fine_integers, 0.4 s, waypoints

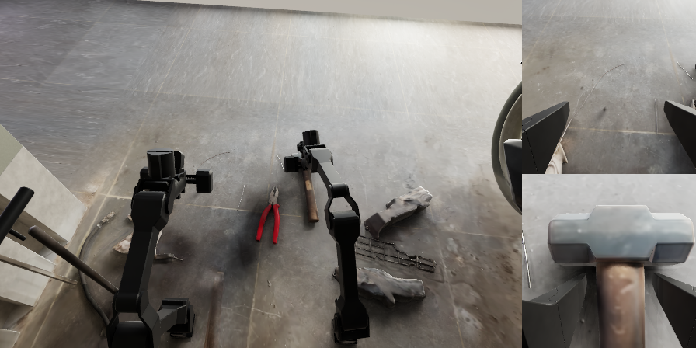R 594 -153 22, 50 4 -86, 9 -100 1, 59. L 357 241 288, 78 0 -62, -1 -100 -1, 85. Camera -119 5 973, 57 2 -82, 3 -100 0
59358,-15334,2240,-30140,-1460,-8146,5867,35667,24083,28835,-28219,206,-13670,8542

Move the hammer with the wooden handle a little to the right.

59544,-15323,1929,-30141,-1459,-8171,5754,35671,24084,28841,-28217,205,-13674,8542
